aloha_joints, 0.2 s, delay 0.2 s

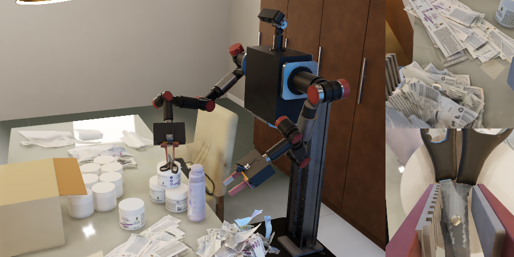R joints 149 -105 -95 -46 32 85 -59, 513 28 199, 16 63 -76, 97 -23 1, 20. L joints -85 -112 78 -149 -5 90 30, 410 412 235, 81 -10 -58, -13 -99 -1, 69. Camera 985 1617 941, -32 -88 -34, -94 34 0
[-1.489, -1.953, 1.356, -2.595, -0.094, 1.568, 0.524, 0.99, 2.593, -1.825, -1.665, -0.801, 0.557, 1.475, -1.027, 0.28]

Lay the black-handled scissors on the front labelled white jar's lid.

[-1.489, -1.953, 1.356, -2.595, -0.094, 1.568, 0.524, 0.99, 2.593, -1.824, -1.665, -0.796, 0.558, 1.472, -1.029, 0.28]
